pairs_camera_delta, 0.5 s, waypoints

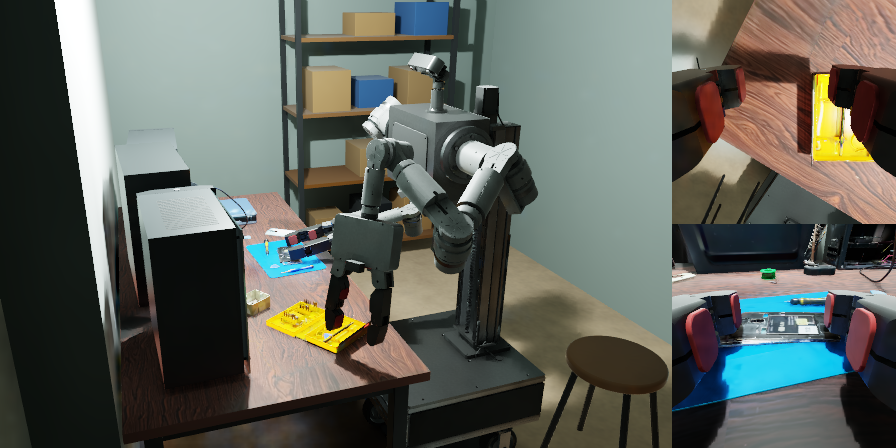R -158 79 2158, -96 28 -7, -17 -34 93, 106. L 47 268 1521, -12 98 14, -75 -19 63, 106. Camera 852, 0 -94 -34

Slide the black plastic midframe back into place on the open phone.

R: position x=+1 y=+3 z=+1 rotation rx=-0.2 ry=+0.0 rz=+0.1 grip=-1 | L: rotation rx=+0.0 ry=-0.1 rz=-0.1
